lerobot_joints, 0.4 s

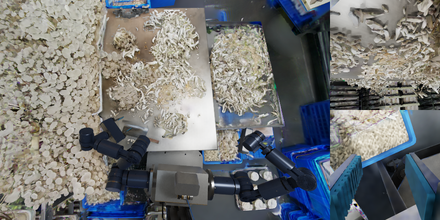R joints 47 52 128 107 127 -77 -31, 258 -427 59, -20 -7 -98, -95 27 17, 35. L joints -57 119 -18 117 -77 102 -54, 337 391 149, 47 -45 -75, 76 65 9, 92. Camera 290 123 1242, 15 1 -99, 8 -100 1
{"right_j1.pos": 46.7, "right_j2.pos": 52.3, "right_j3.pos": 128.3, "right_j4.pos": 106.5, "right_j5.pos": 127.1, "right_j6.pos": -76.7, "right_j7.pos": -31.1, "right_grip.pos": 38, "left_j1.pos": -56.6, "left_j2.pos": 119.0, "left_j3.pos": -18.2, "left_j4.pos": 117.1, "left_j5.pos": -76.9, "left_j6.pos": 102.4, "left_j7.pos": -53.9, "left_grip.pos": 100}

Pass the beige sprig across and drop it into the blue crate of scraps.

{"right_j1.pos": 46.7, "right_j2.pos": 52.3, "right_j3.pos": 128.3, "right_j4.pos": 106.5, "right_j5.pos": 127.1, "right_j6.pos": -76.7, "right_j7.pos": -31.1, "right_grip.pos": 37, "left_j1.pos": -73.0, "left_j2.pos": 121.1, "left_j3.pos": -40.1, "left_j4.pos": 118.1, "left_j5.pos": -60.3, "left_j6.pos": 95.9, "left_j7.pos": -54.9, "left_grip.pos": 100}
